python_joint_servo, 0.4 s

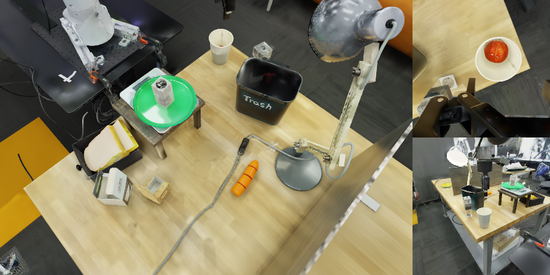R joints -7 -1 39 -136 2 135 -31, 419 263 232, -1 0 -100, -87 50 0, 80. Camera 892 -335 805, -31 34 -89, 74 67 0
arm.servo_j([-0.127, -0.025, 0.683, -2.374, 0.035, 2.357, -0.547])
arm.gripper.move(0.080)

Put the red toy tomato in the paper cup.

arm.servo_j([-0.127, -0.022, 0.685, -2.366, 0.034, 2.356, -0.545])
